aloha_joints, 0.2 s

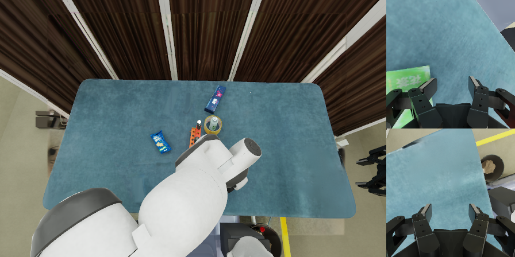R joints -11 -28 -28 -141 -15 115 34, 304 -527 311, 0 0 -100, -95 32 0, 58. L joints -48 27 -2 -123 2 124 48, 289 -89 23, -28 35 -90, -52 73 44, 51. Camera 242 -18 848, 34 1 -94, 2 -100 0
[-0.834, 0.478, -0.032, -2.149, 0.034, 2.168, 0.832, 0.60, -0.192, -0.493, -0.496, -2.461, -0.254, 2.005, 0.591, 0.68]

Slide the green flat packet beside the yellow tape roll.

[-0.842, 0.574, -0.026, -2.012, 0.020, 2.093, 0.787, 0.60, -0.192, -0.493, -0.496, -2.461, -0.254, 2.005, 0.591, 0.68]
